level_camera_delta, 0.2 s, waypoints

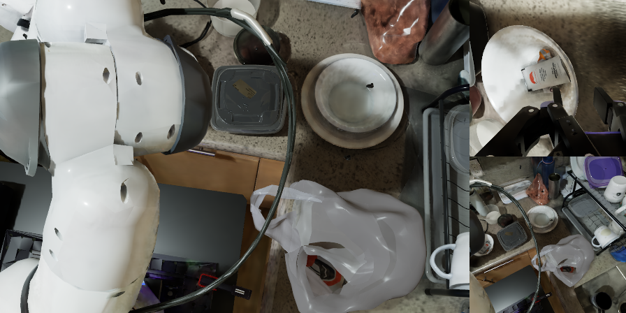R -222 967 479, 50 87 -1, -87 50 2, 40. Camera 1036, 0 96 28, 100 0 0

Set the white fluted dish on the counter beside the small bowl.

R487448499499502498498
